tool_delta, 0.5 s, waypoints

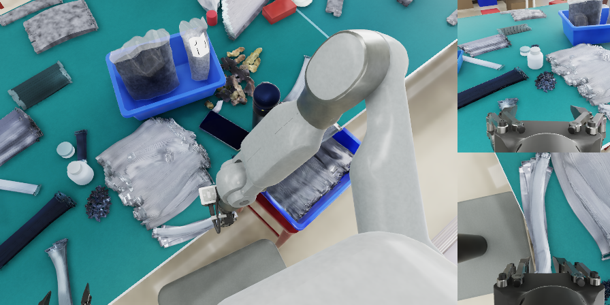R -25 1000 225, -15 99 -4, -24 0 97, 40. L -380 870 22, -15 58 80, 98 -2 19, 89. Camera 1051, 0 92 40, 100 0 0

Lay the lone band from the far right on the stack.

R417548471493503528501
